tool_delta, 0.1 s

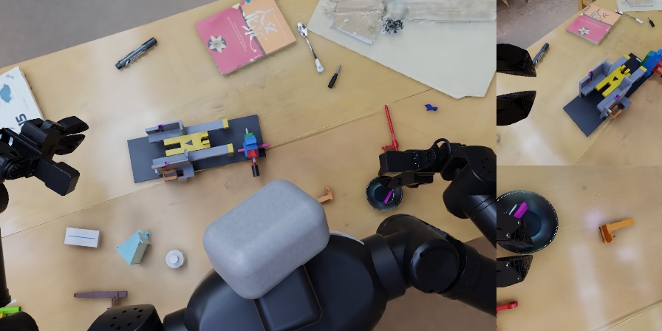R 345 1366 192, -34 94 -3, -6 1 100, 11. L -360 1138 259, 34 87 36, -44 49 -76, 18. Camera 1403, 0 99 16, 100 0 0

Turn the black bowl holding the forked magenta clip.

R499503499497500505489 L500500500500500500501
